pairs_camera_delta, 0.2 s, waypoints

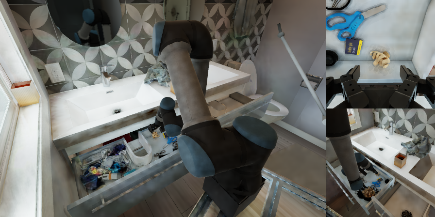R -37 136 1038, -21 57 79, -85 29 -44, 73. Camera 522, 0 -83 -55

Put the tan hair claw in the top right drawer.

position x=-8 y=+19 z=+29 rotation rx=+0.1 ry=+0.0 rz=+0.1 grip=+1
